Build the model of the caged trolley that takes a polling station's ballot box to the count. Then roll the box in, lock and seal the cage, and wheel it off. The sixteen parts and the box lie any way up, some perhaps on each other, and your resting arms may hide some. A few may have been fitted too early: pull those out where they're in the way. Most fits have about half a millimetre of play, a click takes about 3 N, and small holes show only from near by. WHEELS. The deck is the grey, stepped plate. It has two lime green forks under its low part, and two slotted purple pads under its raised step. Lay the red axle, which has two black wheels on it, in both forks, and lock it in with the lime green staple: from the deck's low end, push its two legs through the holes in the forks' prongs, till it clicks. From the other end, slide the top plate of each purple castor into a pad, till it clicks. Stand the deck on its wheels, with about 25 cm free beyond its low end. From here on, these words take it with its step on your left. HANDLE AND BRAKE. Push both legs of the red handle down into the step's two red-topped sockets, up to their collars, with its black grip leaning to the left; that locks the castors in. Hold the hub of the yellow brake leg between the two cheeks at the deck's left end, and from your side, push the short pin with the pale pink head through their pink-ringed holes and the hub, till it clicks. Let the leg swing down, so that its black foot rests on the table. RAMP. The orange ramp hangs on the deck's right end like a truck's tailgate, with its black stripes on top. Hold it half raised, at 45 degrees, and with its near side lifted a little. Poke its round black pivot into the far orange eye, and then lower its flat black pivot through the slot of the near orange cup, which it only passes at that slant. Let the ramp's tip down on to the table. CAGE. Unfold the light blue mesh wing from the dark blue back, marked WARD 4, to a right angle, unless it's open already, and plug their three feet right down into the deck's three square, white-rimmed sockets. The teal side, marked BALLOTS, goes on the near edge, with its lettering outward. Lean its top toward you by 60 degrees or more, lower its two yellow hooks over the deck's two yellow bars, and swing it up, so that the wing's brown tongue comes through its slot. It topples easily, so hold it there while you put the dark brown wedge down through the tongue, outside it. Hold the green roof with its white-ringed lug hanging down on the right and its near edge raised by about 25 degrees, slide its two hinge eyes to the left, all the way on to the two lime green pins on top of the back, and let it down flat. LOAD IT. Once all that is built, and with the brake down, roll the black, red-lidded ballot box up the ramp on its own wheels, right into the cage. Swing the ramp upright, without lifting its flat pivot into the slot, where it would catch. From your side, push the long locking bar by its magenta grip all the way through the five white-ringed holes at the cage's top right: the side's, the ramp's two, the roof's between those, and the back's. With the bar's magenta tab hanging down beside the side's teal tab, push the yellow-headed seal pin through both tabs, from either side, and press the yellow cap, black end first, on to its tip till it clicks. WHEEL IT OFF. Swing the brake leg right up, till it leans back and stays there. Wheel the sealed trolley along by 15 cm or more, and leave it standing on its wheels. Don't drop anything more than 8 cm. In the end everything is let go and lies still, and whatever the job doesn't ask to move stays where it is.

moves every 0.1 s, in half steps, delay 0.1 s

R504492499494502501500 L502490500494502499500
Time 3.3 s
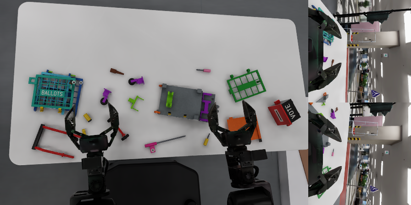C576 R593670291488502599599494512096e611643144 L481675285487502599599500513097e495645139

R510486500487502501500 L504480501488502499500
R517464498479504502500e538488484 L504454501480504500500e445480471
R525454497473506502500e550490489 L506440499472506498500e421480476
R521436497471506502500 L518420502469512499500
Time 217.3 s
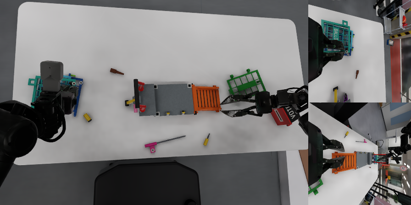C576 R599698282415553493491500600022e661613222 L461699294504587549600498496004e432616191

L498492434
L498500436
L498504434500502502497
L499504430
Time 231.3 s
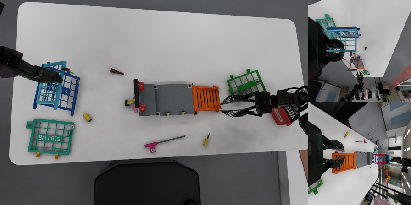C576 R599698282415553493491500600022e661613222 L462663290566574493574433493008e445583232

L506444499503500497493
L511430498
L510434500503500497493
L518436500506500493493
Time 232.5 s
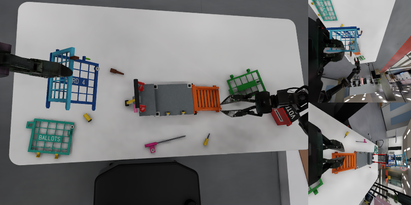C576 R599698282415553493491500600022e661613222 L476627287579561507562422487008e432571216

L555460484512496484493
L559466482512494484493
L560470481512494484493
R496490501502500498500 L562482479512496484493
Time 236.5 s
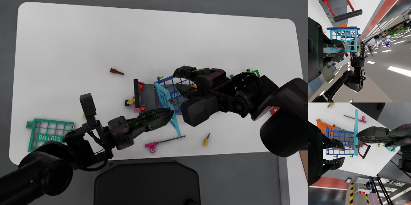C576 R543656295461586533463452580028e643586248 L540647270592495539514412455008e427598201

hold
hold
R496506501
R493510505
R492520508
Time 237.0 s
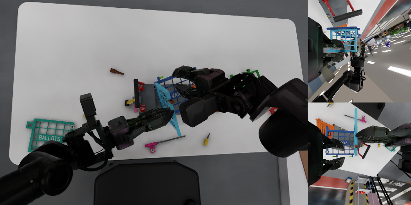C576 R542656296461586534463452579028e642586248 L540647270592495539514412455008e427598201

R490526508
R493522505
R493520503
R495518505
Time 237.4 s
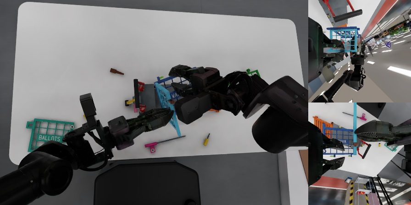C576 R540660298461586534463452579028e640588249 L540647270592495539514412455008e427598201

R495520503
R495518503
R496514501
R496512501
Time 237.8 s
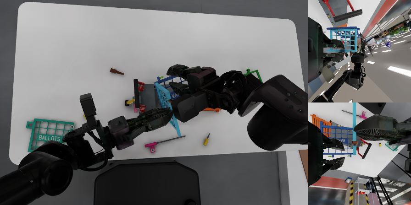C576 R539662298461586534463452579028e639589249 L540647270592495539514412455008e427598201

R495514503
R496512499498500500472
R498510498498500500472
R501506496498500500480
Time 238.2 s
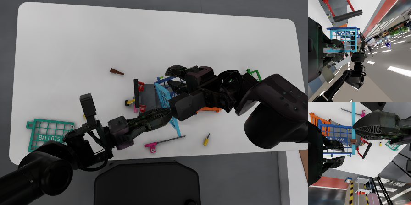C576 R539663299461586533463452580008e638590249 L539647270592495539515412455008e427598201

R500504500500500500493
R500504500500500500493
R500504498500500500493
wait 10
L500498500500500500514
L500498500500500500513
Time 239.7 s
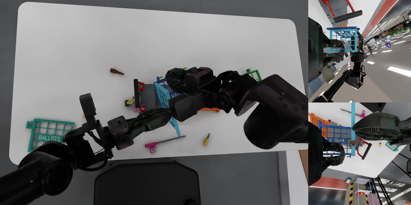C576 R538664299461586533463452579008e638590249 L540647270592495539514412455009e427598201

L500498500500498500511
L497502503
L495504505
L495506505
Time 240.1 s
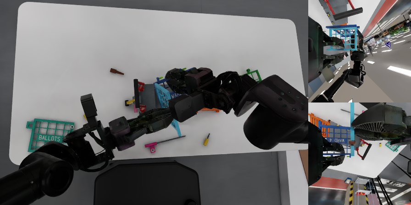C576 R538664298461586533463452579008e638590249 L540646269592495539514412455020e427598201

L495506503
L488506497
L479506491
L467506484
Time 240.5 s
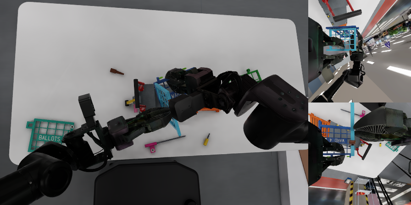C576 R539664299461586533463452580008e638590249 L538646270592495540515412455020e426597200

L460508479
L465508484
L472506488
R502498502504500501493 L483500494501502506500
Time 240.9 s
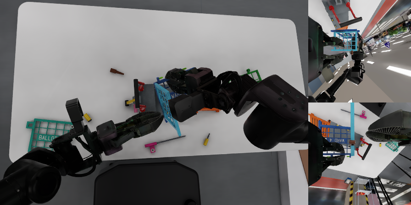C576 R539664298461586533463452580008e639590249 L531647266592495540514412455020e424594195

R501498504509502504493 L487496501504504511500
R503500503519504506493 L485484511508508520500
R505504497525506508493 L480478518510510529500
R506508491529506508493 L472474526513512534500
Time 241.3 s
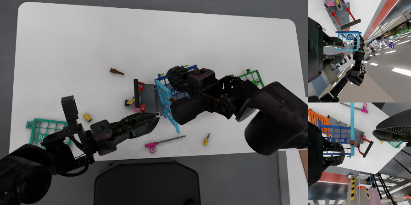C576 R540663301460579546468440574008e640593248 L528646267594507535524416452020e423591192

R506508491531506509493 L470478526513512534500
R508510490531508509493 L464488531513512536500
R508510490531508509493 L462498531513512536500
R507512489528506510493 L460510534515512536500
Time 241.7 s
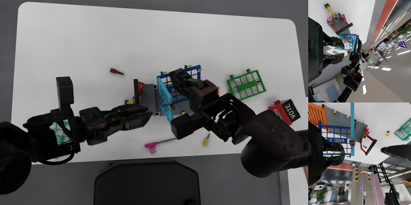C576 R541662302458562567477422558008e642601244 L521645271592528527539428443020e422586191

R507512489530506511493 L460522532513512536500
R508512492531508509493 L464538531513512534500
R507516489529506508493 L464550531513512534500
R500512490517502506493 L478536518505508522500
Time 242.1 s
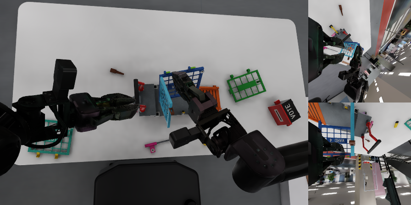C576 R543661303458543580485410541008e642610240 L514652275586546522548442434020e422584194

R504514491514504503493 L484538517504506517500
R502500498521506507493 L480556518507508522500
R501508494519504506493 L479560514505508522500
R503510495519504506493 L482566508504506519500e510522521
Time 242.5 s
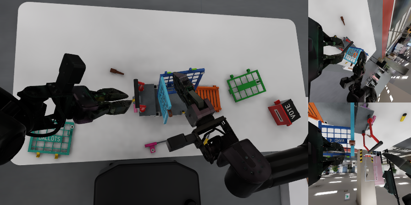C576 R544662303460528587491404527008e641618236 L509662280578559520553455428020e424585200

R503506497521506507493 L482572508504506519500e510526521
R501508494519506506493 L486574507504506519500
R503504497519504506493 L488574510504506517500
R503502497519504506493 L490576506503506515500
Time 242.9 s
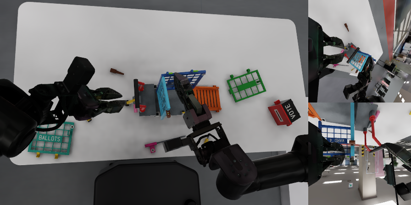C576 R545662303462515591495401514008e639624232 L506674282571567520555464424020e426588203

R503504497519504506493e489538467 L487578503500506516500
R497504495511502505493e491528475 L492548498500504510500
R501508496503502503493 L496540499501502506500
R497496497505502503493 L493546503502502509500
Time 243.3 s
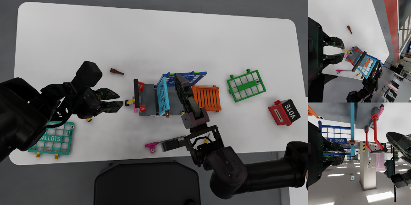C576 R546663303464505593498400504008e638630227 L504686283566573519555470422020e428591208

R497496497507502504493 L496550499500502508500
R497498497 L498540500501502506500
R498498498504500501493 L497534497501502506500
R497496497 L497524497
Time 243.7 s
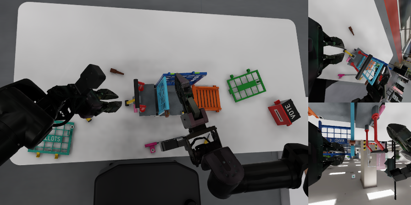C576 R547662303466501594499400501008e637631226 L503694284562576519555475421020e430594211

R495498497 L498518498499502504500
R493498496 L498518498
R497496497e501508488 L500520498501502504500e504514501
Re503508488 L498522498
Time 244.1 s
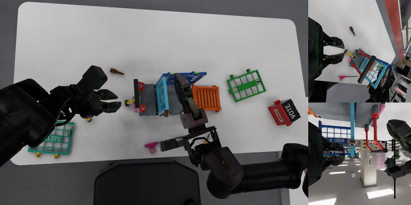C576 R546662303465500594500400500008e637632225 L503697284561577519555476420020e431595212

R504506499 L502518498
L500514500
R502496502 L500508500
L500504498
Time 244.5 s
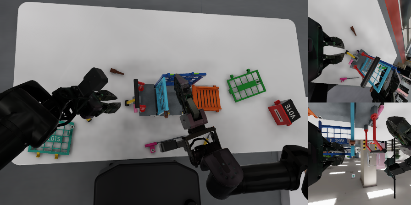C576 R546662303465500594500400500008e637633224 L502699284560578519555477420020e431597212

L500504498
L500504498
hold
hold
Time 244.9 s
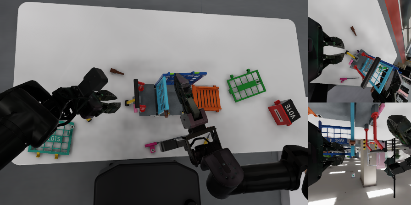C576 R546662303465500594500400500008e637633224 L502700284560578519555477420020e431597212

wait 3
R500506500
R500512498
R502514498502502500493
R500514498500504502493
R497512497
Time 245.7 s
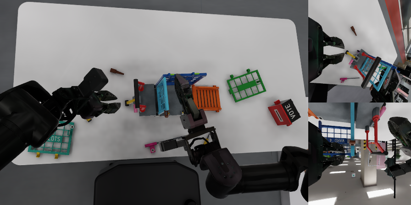C576 R547665303467500594500400500008e637634223 L502700284560578519555477420020e431597212

R497506497
R498510500
R496512499
R496514499
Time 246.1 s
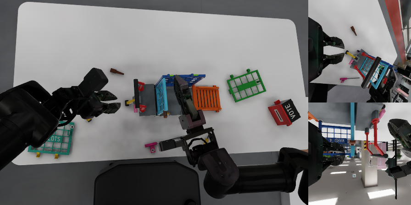C576 R547667303467500594500400500008e636635222 L502700284560578519555477420020e431597212

R498514500
R498512498e497510487
R498512498e497510487
R498516498
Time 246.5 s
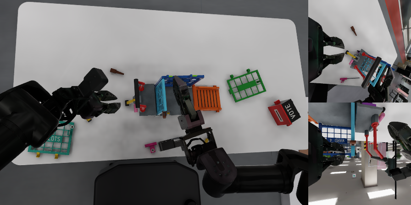C576 R547669303467500594500400500008e635636220 L502700284560578519555477420020e431597212

R498510500
R496506499
R498508500
R498506498
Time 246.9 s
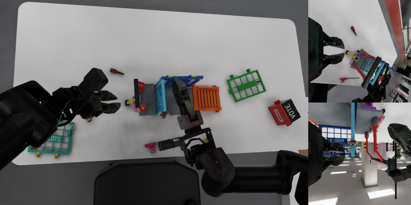C576 R547670303467499594500400499008e635637219 L502700284560578519555477420020e431597212

R498506498
R498506498
R498506498
R498506498
R498506498
R498506498
R498506498
R500506498
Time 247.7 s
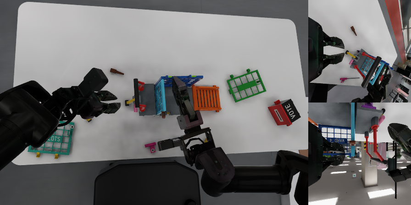C576 R546670303467499594501400499008e635637219 L502700284560578519555477420020e432597212

R500506498
R500506498
R500506498
R500506498
R500506498
R500506498
R500504500 L499500506501504504500
R500502500 L498500510502510509500
R500502500500500500516 L497496524503518513500
R498502500500500500516 L495496534504522517500
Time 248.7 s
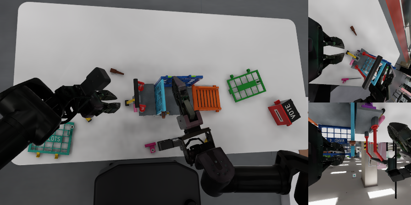C576 R546670303467499594501400499009e634637219 L502701285557581514550480416020e434597215

R500502500500500500514 L492496543505526522515
R500502500498500500506 L492496543505528524515
R500494502 L492496545505528522512
R500494502 L492496545505528522505
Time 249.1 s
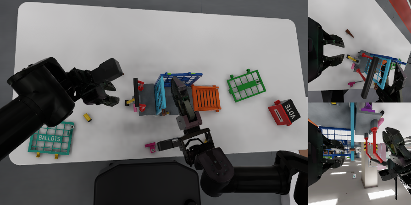C576 R546672303467501594500400501022e635637219 L501701292546589506534489407034e440595225

R506492493 L490498543505528524500
R508492483 L492496543503528523500
R511496468 L490496543503528523500
R512500456 L488496544505528522500
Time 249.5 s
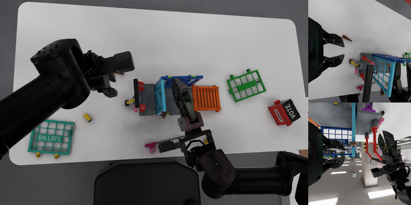C576 R547671301467499594500400499023e636637218 L499701298533594501517494402035e448594233

R511502459 L490496545505528522500
R507502467 L488498544505528524500
R504500482 L490496543505528522500
R502500492 L492496537504524519500e538504521
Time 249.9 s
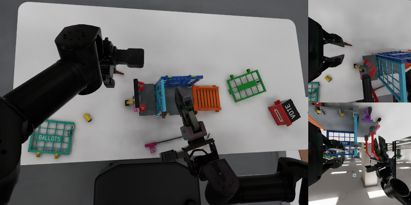C576 R550671294467500594500400500023e638638215 L497702307516599498494499400035e458592240

Re503506488 L492496529503516513500e528506514
Re501506486 L500500520502512509500
R500504498 L494500517502512511500
L496498518502512509500
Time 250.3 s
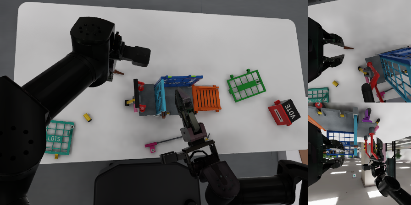C576 R550671293467500594500400500023e638639214 L496702312507600498483499401035e464593243

L496496520502512509500
L497496514503506507500
L499496514503506507500
L496496518503510507500
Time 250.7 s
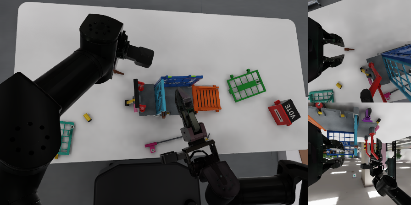C576 R550671293467499594500400500023e638639214 L495702314502600499477499403035e467593245

L499496512501506504500
L497496505
L497496503
L499496504
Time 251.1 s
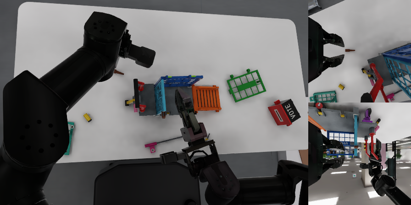C576 R550671293467500594500400500023e638639214 L495702315499600499474499403035e469593246

L499496504
L502496502
hold
hold
hold
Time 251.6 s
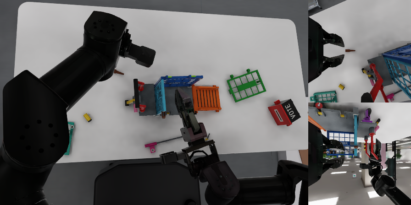C576 R550671293467500594500400500023e638639214 L495701315499600499474499403035e470593246

hold
L500506500
L500512500
L500526498
L503534497
L501528496
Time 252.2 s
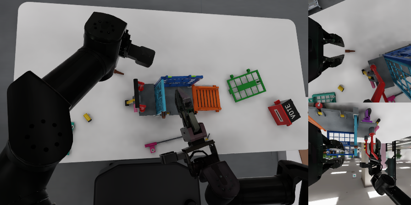C576 R550671293467500594500400500023e638639214 L495704316499600500474499403035e471595246

L501522496
L498520498
L501520496
L500520498
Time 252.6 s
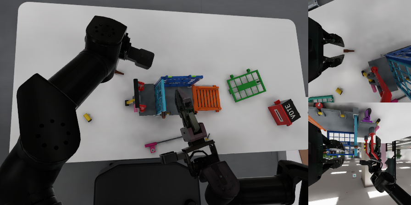C576 R550671293467500594500400500023e638639214 L495708316499600499475499403035e473598246

L500516498
L500516498
L500516498
L501514496
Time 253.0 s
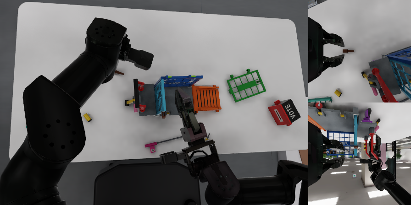C576 R550671293467500594500400500023e638639214 L495710316499600499474499403035e474599246

L501508496500500498465
L502504498502500498465
L500502498500500500474
L500502498500500500487
